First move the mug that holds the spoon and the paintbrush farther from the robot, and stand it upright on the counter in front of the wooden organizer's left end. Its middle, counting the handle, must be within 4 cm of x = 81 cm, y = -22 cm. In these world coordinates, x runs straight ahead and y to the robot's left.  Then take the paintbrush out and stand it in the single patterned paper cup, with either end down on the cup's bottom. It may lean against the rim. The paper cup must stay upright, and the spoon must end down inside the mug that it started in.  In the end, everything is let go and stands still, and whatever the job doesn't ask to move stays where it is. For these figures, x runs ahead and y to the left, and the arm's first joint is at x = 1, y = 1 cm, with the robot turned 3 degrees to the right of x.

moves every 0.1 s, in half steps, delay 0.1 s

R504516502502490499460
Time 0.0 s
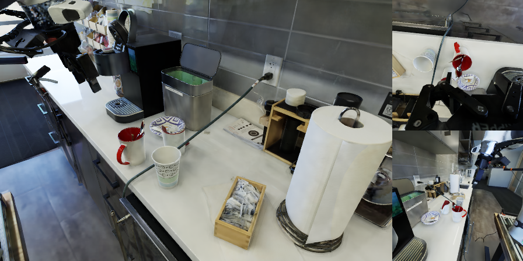C533 R432563399516597516427501568087e338492299

R509532506502482499460
R515550509503466498460
R520560513505454497460
R520562513507448496471
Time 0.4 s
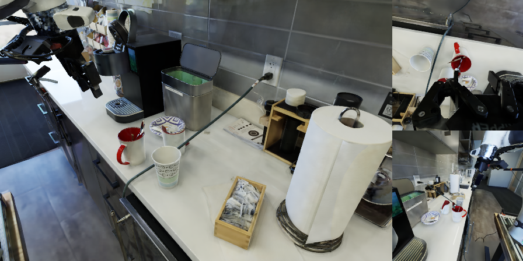C533 R433568399514597518419501558054e341491299

R520560513509444496481
R517554515509442496491
R515552516509442496500
R514548517509442496500
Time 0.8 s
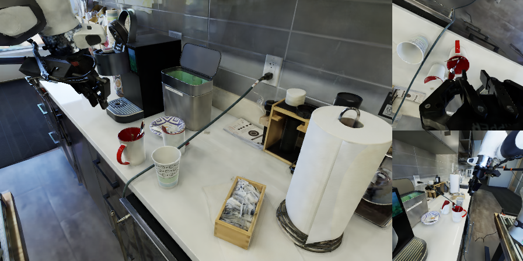C533 R435577400509597524406501533034e348489299

R515548519509442496500
R516550518511442495500
R516550518511444495500
R516552518508448495500
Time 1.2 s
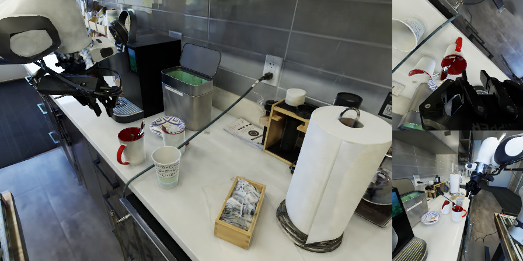C533 R437585401503596529400501505034e356488299

R516546518508454495500
R515540519508460495500
R512528516507472496500
R511520514505478497500
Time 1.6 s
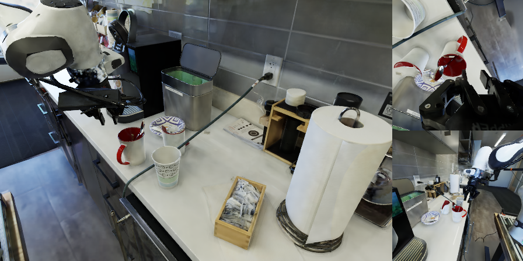C533 R438592403497595531401502484034e362487301

R511516514505484497500
R512514516505486497500
R514514515505486497500
R514514515505486497500
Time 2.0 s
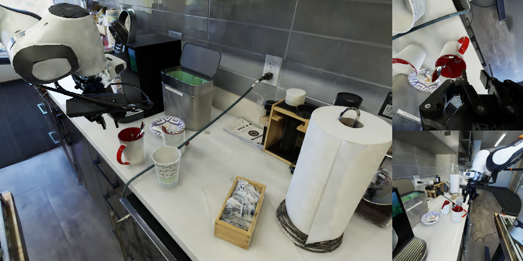C533 R438595403495595531403503476034e365486303

R514514515505488497500
R514508515505490497500
R513502513505494497500
R515498512506496498500
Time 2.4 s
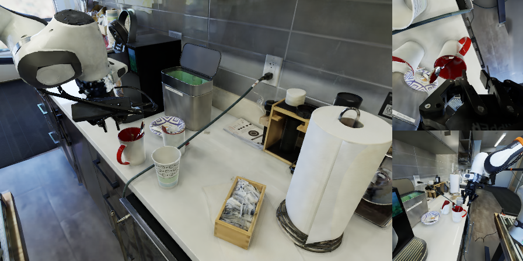C533 R438597404494595532404503472034e367486305

R514494510
R514494510
R512494511
R508496509
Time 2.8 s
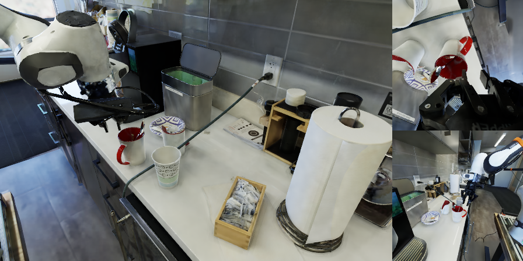C533 R439597404494594533404504471034e367486305

R506498506
R504500502
hold
hold
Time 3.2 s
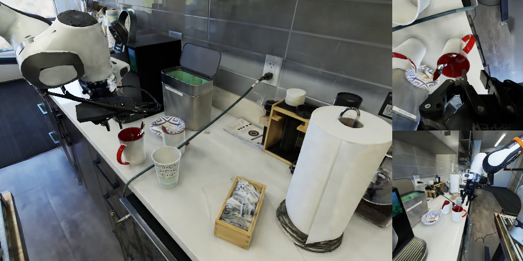C533 R440597405494594534404505471034e368486306

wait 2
R496520509
R495540518
R495558522
R494568520
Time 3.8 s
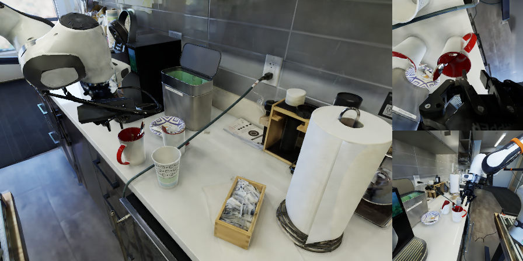C533 R439600408494593535404505471034e370485309

R495566518
R496556512
R496542509
R497532507
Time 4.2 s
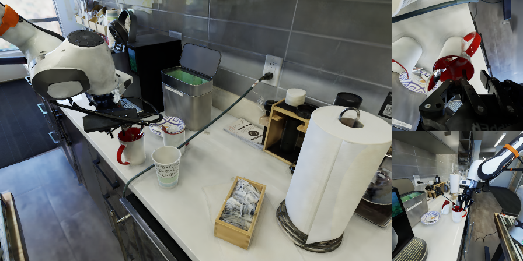C533 R439608410494594534404505471034e373485316

R496524505
R498520504
R498520504
R496520505
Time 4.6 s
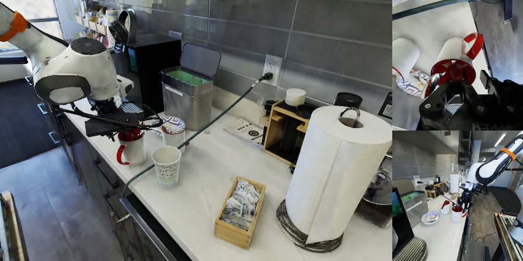C533 R439612411494594534404505471034e375485320

R496520505
R498514504
R498510501
hold
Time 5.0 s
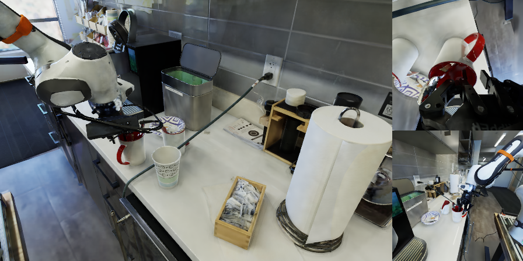C533 R439614412494594534404505471034e376485322

hold
hold
hold
R498498501500500500465
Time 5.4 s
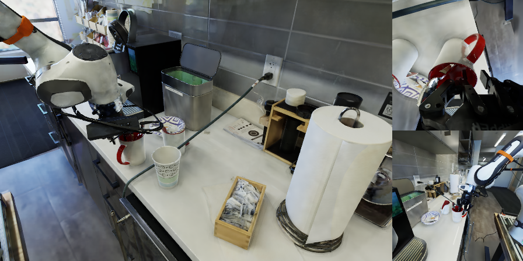C533 R439614412494594534404505471034e376485322

R498498501500500500465
R498498501500500500468
R498498501500500500479
R498498501500500500489
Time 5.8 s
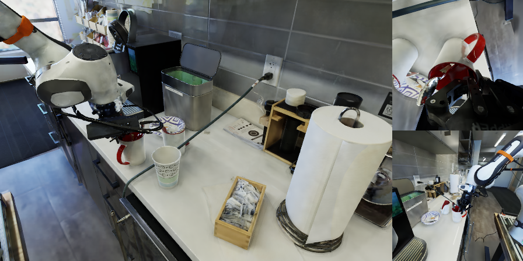C533 R439614412494594534404505471007e376485322

R498500501500500500492
R498500501500500500492
R498500501500500500492
R498500501
R498500501
R498500501
R498500501
R499484498
R499468498
R499440498
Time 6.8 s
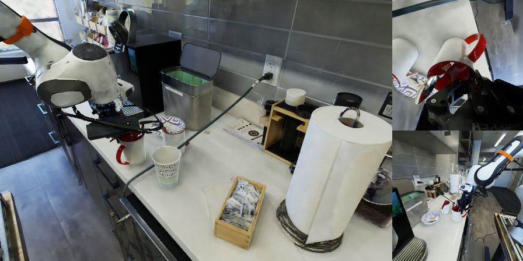C533 R439614412495594534405505471007e376485321

R499414498
R499402498
R500400496
R499424491
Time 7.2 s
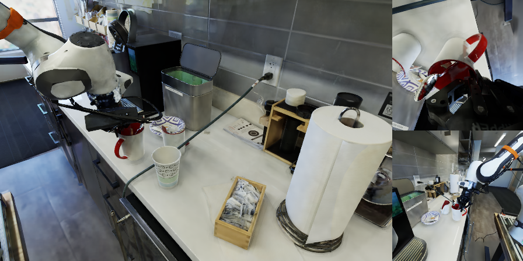C533 R439606413495594534405506470007e374485317

R500450488
R500470488
R500480488
R500482488
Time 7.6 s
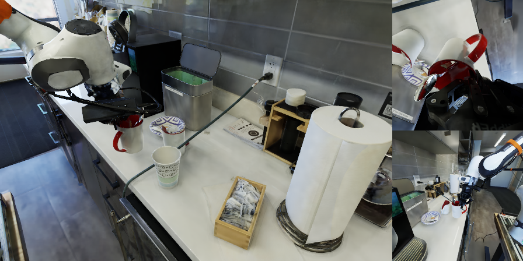C533 R438601413495594535405506470007e372485313

R501482490
R500482493
R501484494
R501490497
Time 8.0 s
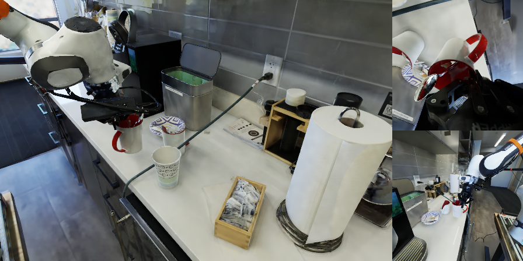C533 R439599412495594534404505471007e371485312

R500496500
hold
hold
R501504502
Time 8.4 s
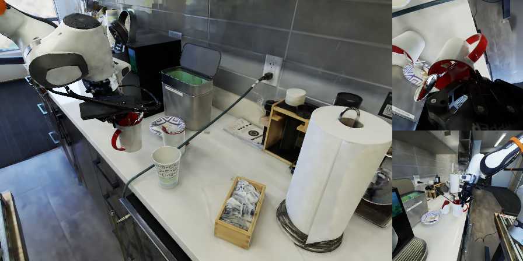C533 R438599412494594534404505471007e370485311

R501504502
R501504502
R501504502
R501504502
R501504502
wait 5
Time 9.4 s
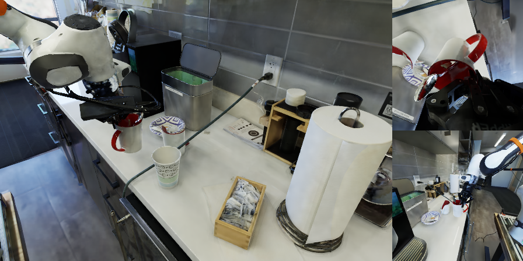C533 R438599412494594534404505471007e371485311

hold
R512478497500502500492
R524458489500506500492
R550428475500510500492
R571406459500514500492
R591396449500518500492
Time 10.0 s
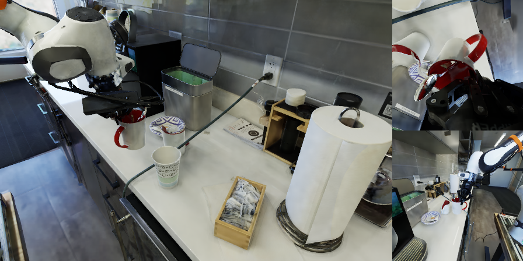C533 R445593411496594533403505475007e370485310

R601398442501520502492
R600420448501520502492
R595442456499520503492
R589460464498518501492
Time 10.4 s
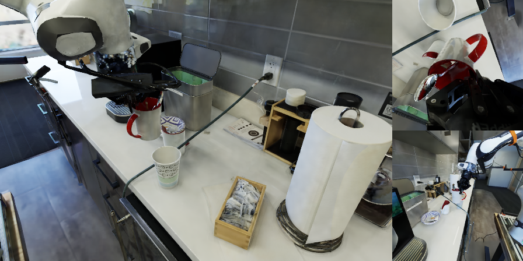C533 R462578403500593536401506486007e369485309

R561480477497512502492
R566494484497512502492
R574500486497514502492
R590500485498518504492
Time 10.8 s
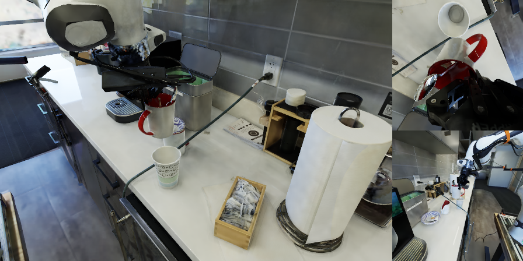C533 R472575400503594534400506493007e372485313

R572500490498514504492
R577504494499514503492
R580510499500514504492
R592514498500516504492
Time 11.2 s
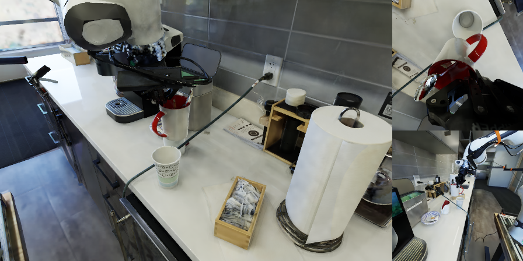C533 R481576399505594534400506500007e376485319

R574512497499512503492
R578518500500510500492
R581522505501512502492
R594526506501514502492
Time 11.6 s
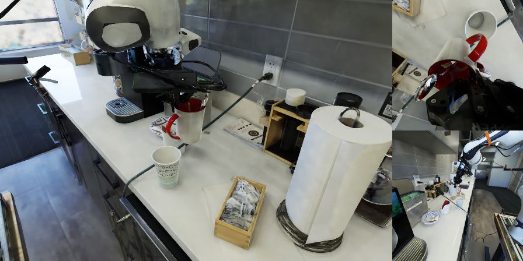C533 R493578399508594533401505510007e382486329

R578520503500510500492
R581526508500508500492
R584530513500510500492
R592534514502512499492
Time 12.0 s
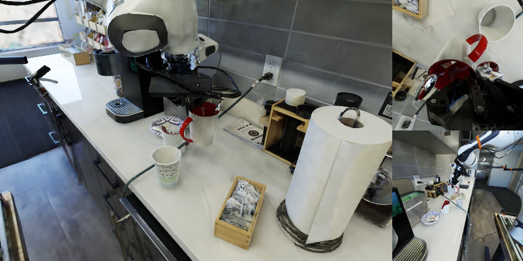C533 R502581400510594532401504516007e387489337

R575528509500508500492
R577532513500508500492
R582534516502510499492
R591536523502512499492
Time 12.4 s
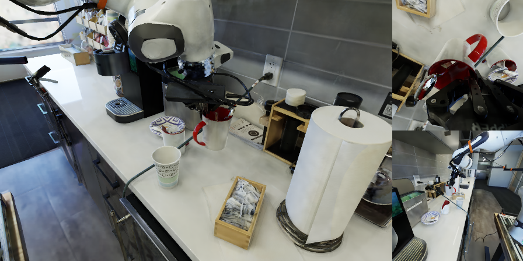C533 R512586403512594531403505523007e394494346

R572528516502508499492
R574534519500510500492
R576538525503512501492
R584540532503514501492
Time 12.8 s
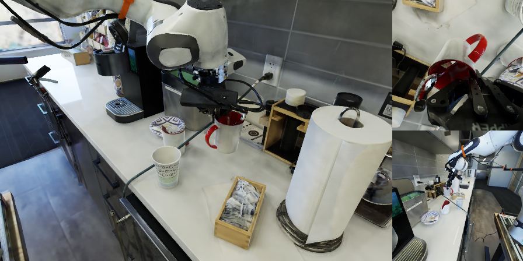C533 R522591406514594530404506528007e401500354

R569532522503512501492
R570536524501512502492
R574540526502512503492
R582544531504512502492
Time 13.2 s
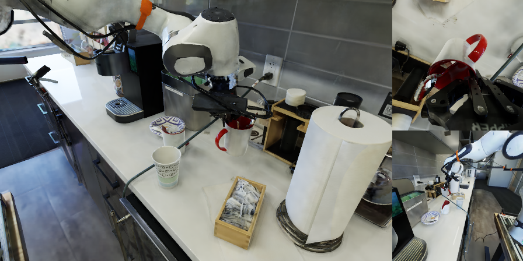C533 R531598411516594529406505534007e408508360

R567534523503510501492
R563540521503508501492
R558540520503508501492
R553540520503508501492
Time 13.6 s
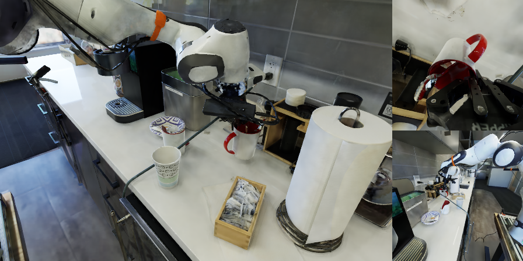C533 R538604414517594528407506537007e414516363

R550536515503506501492
R544532512503506501492
R535518506506504501492
R525514503
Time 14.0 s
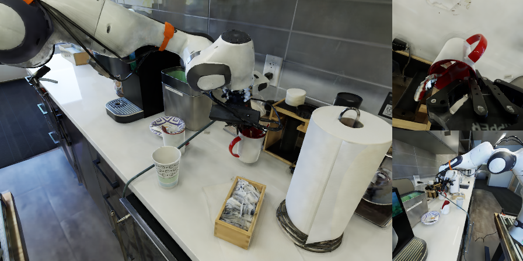C533 R543610417518595527408506539007e418522365

R521512499
R515512498
R514514496
R512516497
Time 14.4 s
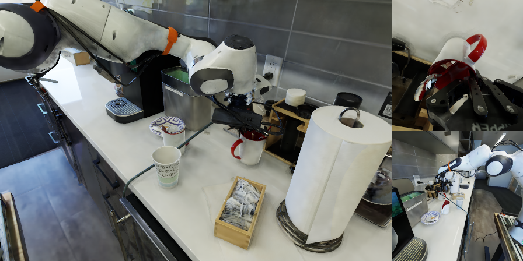C533 R544612418517594528408505539007e420525365

R514516496
R514514496
R516508495
R515504493
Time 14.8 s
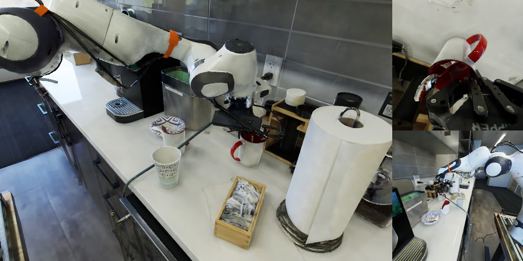C533 R544614418517595528408505539007e421526366

R512504492
R512504492
R512504492
R510506494
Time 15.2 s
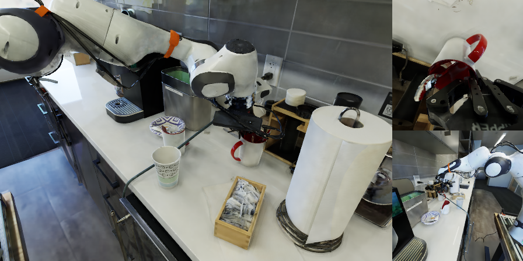C533 R545614418517594529408504540007e421526365

R508506495
R505506497
R502506499
R500506500
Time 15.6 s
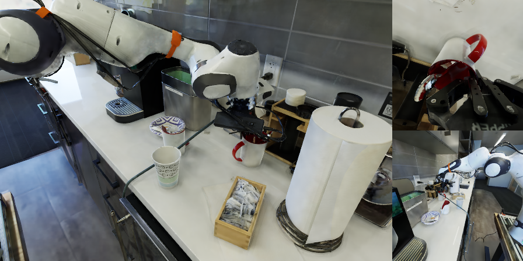C533 R546614417517594530408504540007e422526365

R500506500
R500506500
R500506500
R497504499
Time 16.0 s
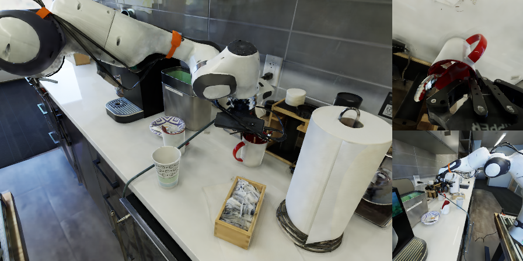C533 R546614417517594530408505539007e422526365

R497504499
R497504499
R497504499
R497504499
R497504499498500501522
R497504499498500501522
R497504499498500501521
